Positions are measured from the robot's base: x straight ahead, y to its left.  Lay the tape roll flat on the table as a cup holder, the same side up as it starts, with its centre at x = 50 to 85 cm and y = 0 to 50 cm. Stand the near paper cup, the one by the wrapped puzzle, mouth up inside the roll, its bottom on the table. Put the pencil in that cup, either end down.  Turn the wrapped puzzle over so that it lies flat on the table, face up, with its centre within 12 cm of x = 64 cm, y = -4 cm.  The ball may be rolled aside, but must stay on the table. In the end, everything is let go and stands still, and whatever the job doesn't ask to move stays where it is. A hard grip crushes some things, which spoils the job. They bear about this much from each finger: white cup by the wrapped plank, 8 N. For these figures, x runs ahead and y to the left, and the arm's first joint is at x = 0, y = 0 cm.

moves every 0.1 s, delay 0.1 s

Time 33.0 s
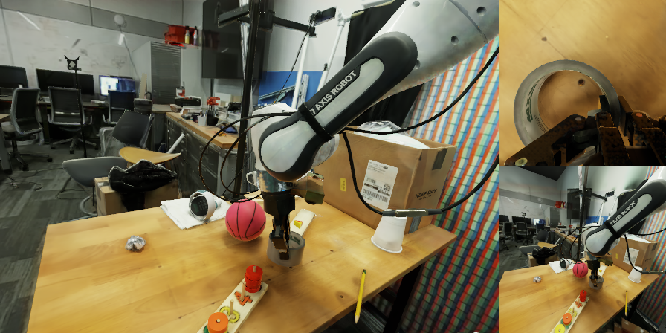C517 R531595373525597492475498403009e586461312

R495514512502498499492
R494514512
R494514512
R493511512503499501492
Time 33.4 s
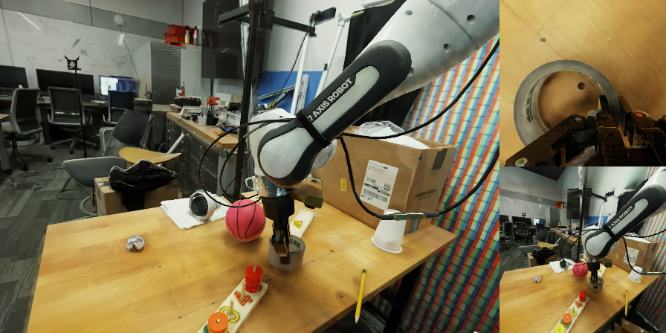C517 R532597373526596491476497403009e585462313

R493509512503499501492
R492507513503499501492
R492506513504499501492
R492506512504499501492
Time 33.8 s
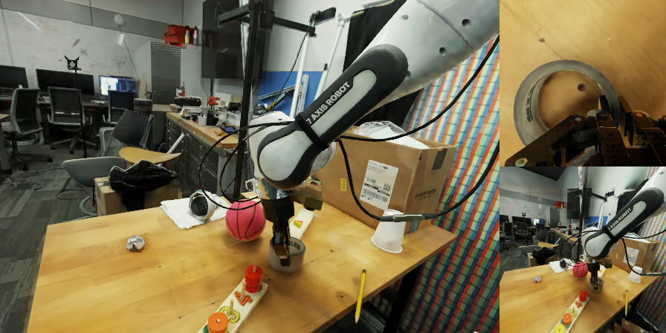C517 R532598373526596491476497403009e584463314

R492506512504499501492
R493506510503499501492
R495505506
R497503503
